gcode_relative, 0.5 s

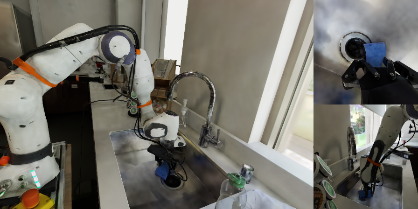R 557 -31 -164, 0 0 -100, -45 89 0, 63. Camera 155 -610 452, 46 83 -32, 89 -46 7

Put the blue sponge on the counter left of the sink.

G91 G1 X-40.4 Y19.8 Z36.2 A0.0 B0.0 C0.3 S23.6
